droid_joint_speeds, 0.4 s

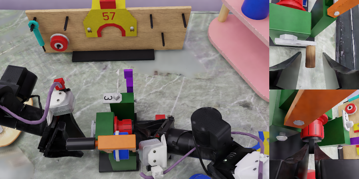R joints 39 86 22 44 -35 -60, 247 -14 105, 25 93 -27, 69 3 72, 10. L joints -11 86 50 -49 64 62, 204 126 114, -13 -89 -43, -94 -3 35, 44. Camera 5 -10 706, 51 1 -86, 1 -100 -1

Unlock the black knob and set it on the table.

[0.00, 0.00, 0.00, 0.00, 0.00, 0.00, 1.00, -0.01, -0.01, 0.00, 0.01, -0.01, -0.01, 0.50]
